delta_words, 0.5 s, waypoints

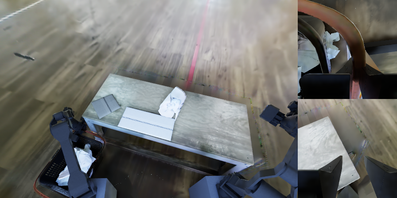R 572 565 318, 38 83 40, 73 0 -69, 35. L -431 1046 516, 23 97 8, 33 -15 93, 3. Camera 822, 2 78 62, 100 -3 0

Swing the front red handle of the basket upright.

R right 0 tipaway 0 open 1 L left 2 up 37 near 5 tipaway 0 close 1
